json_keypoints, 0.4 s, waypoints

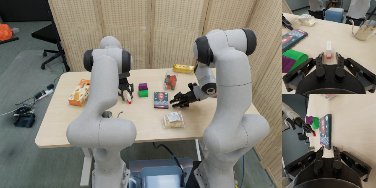R 454 -112 36, 5 83 -55, -3 -55 -84, 33. L 522 197 25, -70 -31 -65, -43 90 2, 45. Camera -421 106 927, 74 0 -68, 0 -100 0
{"right": {"points": [447.7, -211.9, 102.1, 454.6, -97.3, 58.3, 452.8, -126.2, 14.2]}, "left": {"points": [605.2, 234.4, 102.7, 508.0, 226.4, 25.7, 535.6, 167.8, 24.2]}}

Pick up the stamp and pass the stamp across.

{"right": {"points": [447.6, -211.8, 102.3, 454.6, -97.3, 58.3, 452.8, -126.3, 14.2]}, "left": {"points": [597.5, 229.9, 100.4, 500.7, 219.6, 23.1, 528.7, 161.2, 22.9]}}
